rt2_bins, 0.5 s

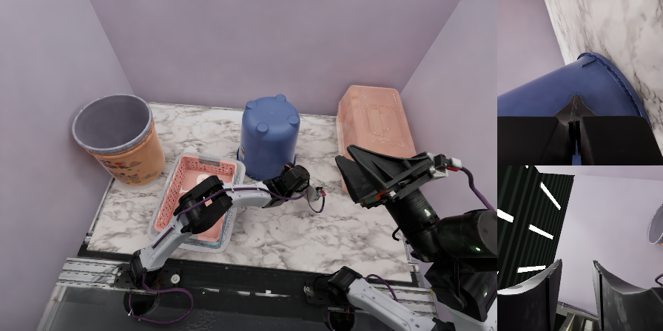R 125 -170 583, 78 55 29, 24 16 -96, 37. L 427 -153 79, 79 -40 -47, -40 25 -88, 0. Camera -137 -14 939, 54 3 -84, 8 -100 2

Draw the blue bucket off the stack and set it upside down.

0 128 128 128 128 128 128 150 156 156 128 127 128 141 255
